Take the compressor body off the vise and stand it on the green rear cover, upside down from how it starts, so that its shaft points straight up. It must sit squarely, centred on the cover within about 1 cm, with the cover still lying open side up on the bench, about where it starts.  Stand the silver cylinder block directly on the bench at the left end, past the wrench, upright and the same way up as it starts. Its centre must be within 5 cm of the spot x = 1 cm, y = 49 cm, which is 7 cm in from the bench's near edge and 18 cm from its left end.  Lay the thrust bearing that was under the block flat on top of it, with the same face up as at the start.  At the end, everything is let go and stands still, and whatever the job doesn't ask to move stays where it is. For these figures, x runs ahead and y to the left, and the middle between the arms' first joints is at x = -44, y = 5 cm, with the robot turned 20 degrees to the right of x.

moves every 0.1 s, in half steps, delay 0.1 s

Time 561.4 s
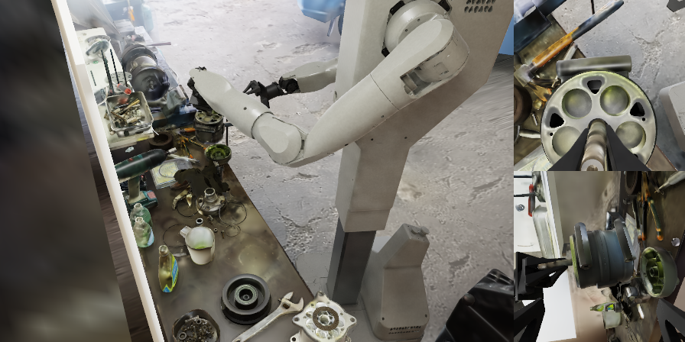C540 R490726623414517451515599506089e640685643 L459715592504586550597509476013e531678486

L547528472486514479490
L544522476488514481490
L538512483491510483490
L529506486495508486490
L521504490495506490490
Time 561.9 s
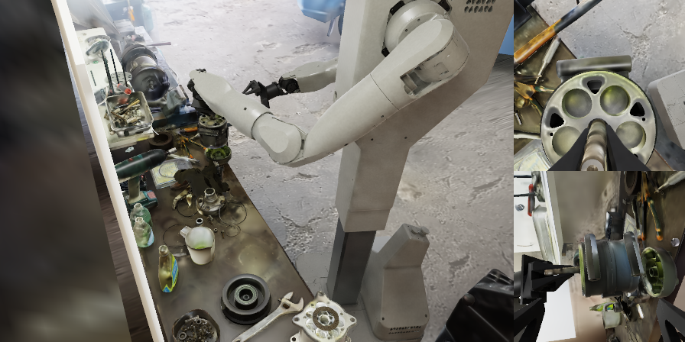C540 R490726623414517451516599506089e640685643 L463718589512588546596502471013e532678487

L515504493497504492490
L508502495
L504500498
L504498500
L504498500
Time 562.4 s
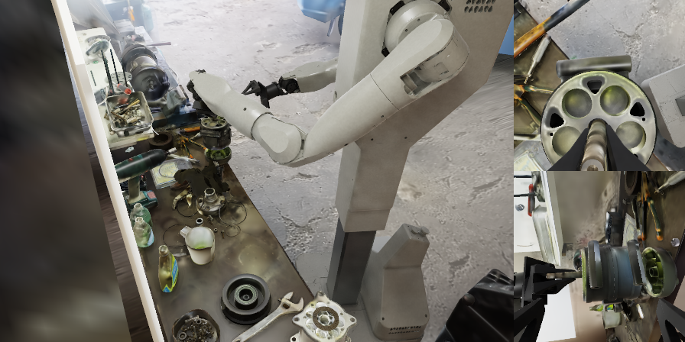C540 R490726623414517451516599506089e640685643 L464719588515588544595499470013e532678487

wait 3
L502502500
L502506498
L500512496500500502490
L501518494500498504490
L503528492502498504490
L503532490502500504490e506508480
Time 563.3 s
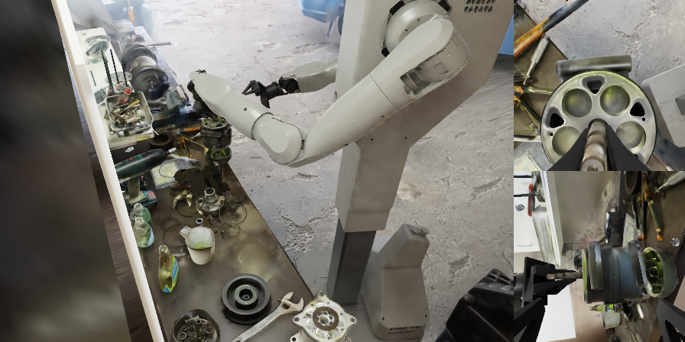C540 R490726623414517451516599506089e640685643 L464720589514588545595501470013e532679486

L505534486500500504490e504506478
L501530484
L495522488
L495522494
L496524496
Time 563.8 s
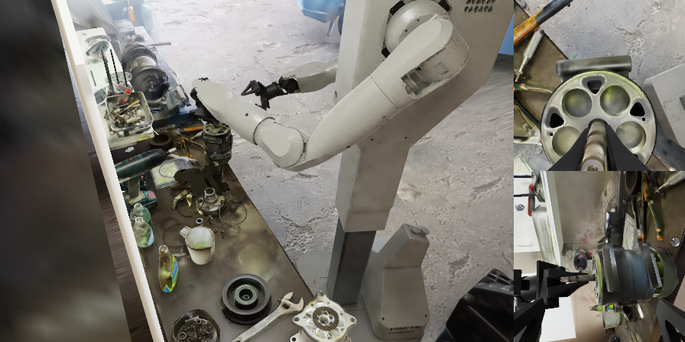C540 R490726623414517451516599506089e640685643 L465726587513588545595502470013e533680484

L501524494
L503524494
L503522494
L501518494
L501518492e501502484
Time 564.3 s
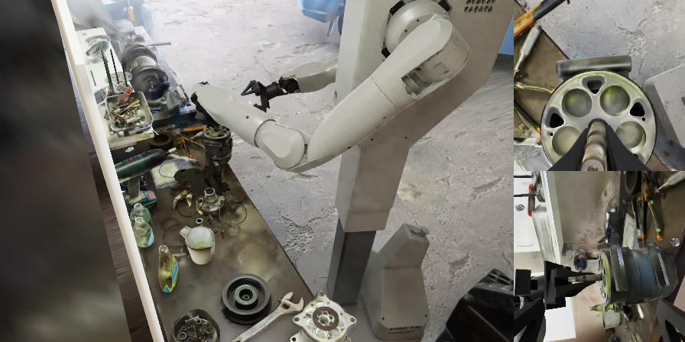C540 R490726623414517451516599506089e640685643 L465729586513588545595502469013e534681484

L503522488e502504482
L503524484
L502524482
L501524484
L501524484
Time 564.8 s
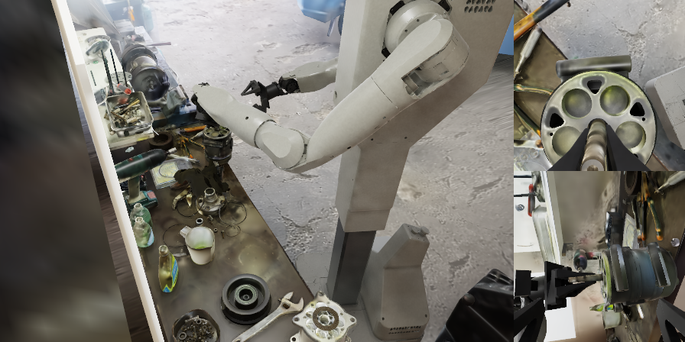C540 R490726623414517451516599506089e640685643 L466729587513588546595502470013e534681483

L501524484
L501522486
L499522486
L501520488
L499518488
L501516492
L503514494
L502512496
L502510498
L500508498
L500504498
hold
L500502500500500502533
L498502500500500502532
L502502496500500500527
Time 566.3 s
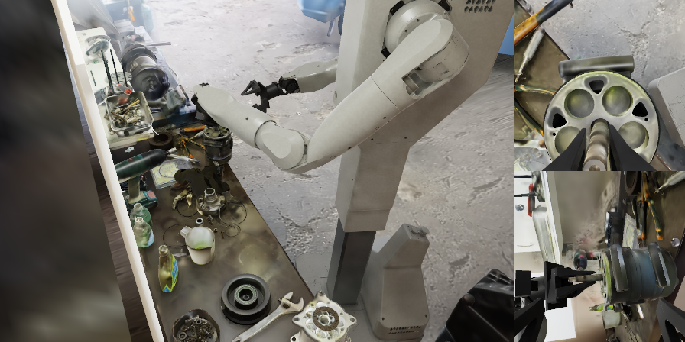C540 R490726623414517451516599506089e640685643 L464729587509588547595506470037e534681483

L508502497498500496507
L506502497
hold
hold
L498494496
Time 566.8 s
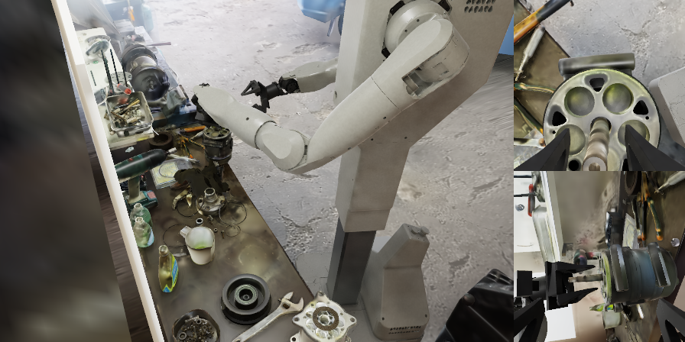C540 R490726623414517451516599506089e640685643 L465729586511588547595504470044e534681482

L497488492
L494474481
L490464471
L481448458
L476438448
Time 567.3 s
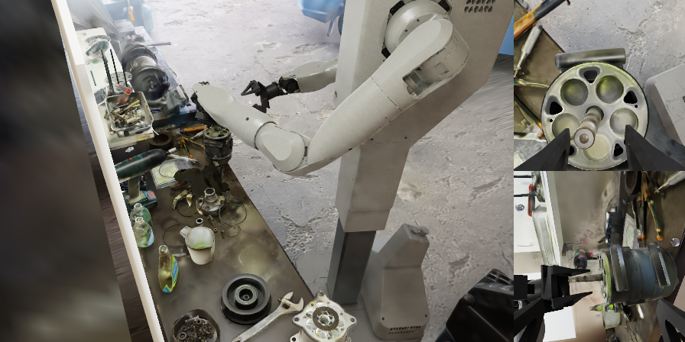C540 R490726623414517451516599506089e640685643 L465725583512588546595503469044e533681479

L478442450
L480452454
L487468469
L494478479
L499490492
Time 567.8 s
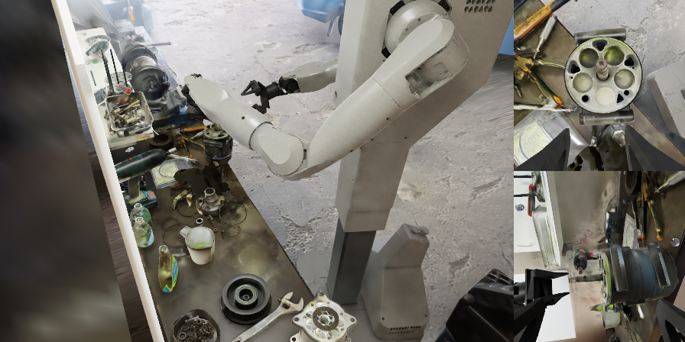C540 R490726623414517451516599506089e640685643 L460713572510588546595505470044e530677471

L500494498
hold
hold
hold
hold
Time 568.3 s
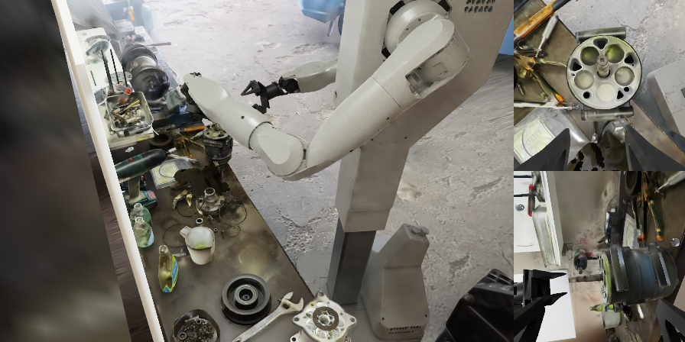C540 R490726623414517451516599506089e640685643 L460712572510588546595505470044e530677470

hold
hold
hold
hold
hold
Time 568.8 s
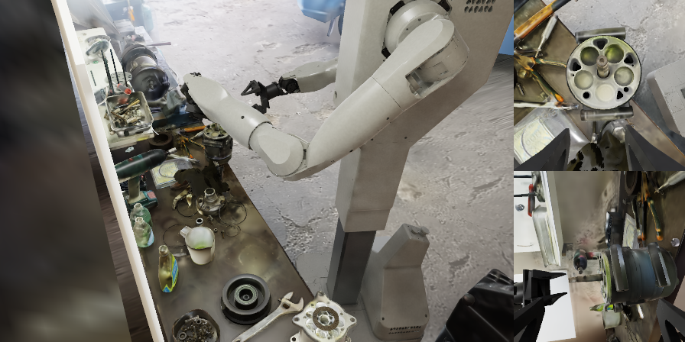C540 R490726623414517451516599506089e640685643 L460712572511588546595504470044e530677470

hold
hold
hold
hold
hold
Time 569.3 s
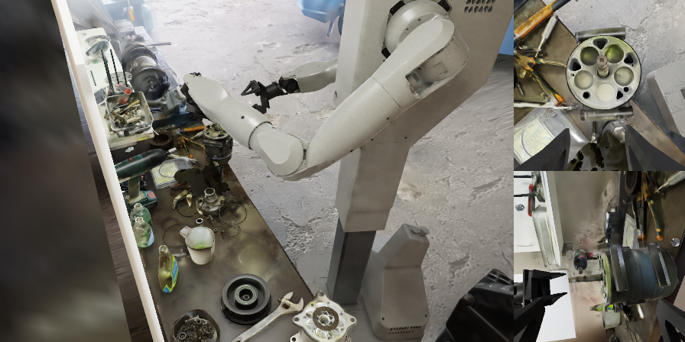C540 R490726623414517451516599506089e640685643 L460712572511588546595504470044e530677470

done
